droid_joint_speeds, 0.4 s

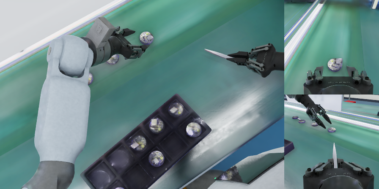R joints -101 56 51 112 21 -10 -39, 361 -282 48, 70 51 -50, 59 -81 0, 9. L joints 16 -72 21 -68 -10 28 53, 558 -103 29, 13 -73 -67, -98 -17 0, 62. Camera 136 163 967, 28 -18 -94, -54 -84 0

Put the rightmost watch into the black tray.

[0.00, 0.00, 0.00, 0.00, 0.00, 0.00, 0.00, 1.00, -0.01, -0.04, 0.01, 0.06, 0.01, -0.02, -0.02, 0.41]
